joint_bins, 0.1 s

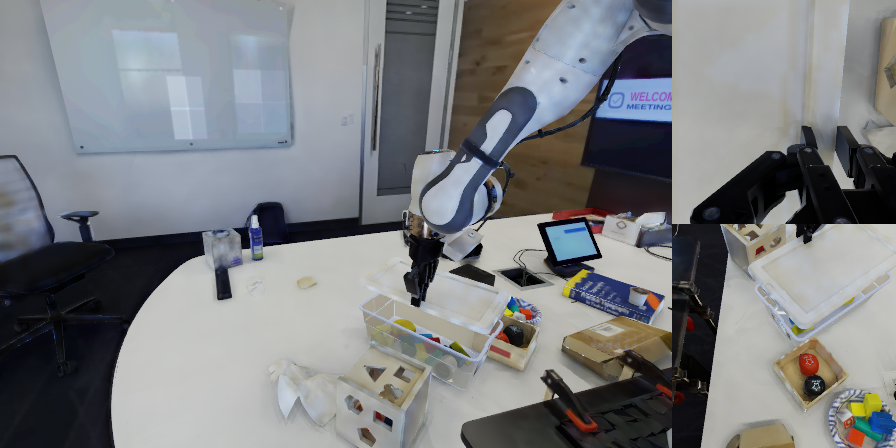R joints 20 22 3 -133 -3 155 -10, 478 208 208, -1 0 -100, -56 83 1, 23. Camera -151 621 662, 89 -29 -35, -30 -95 1

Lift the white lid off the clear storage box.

127 133 130 137 127 124 115 0
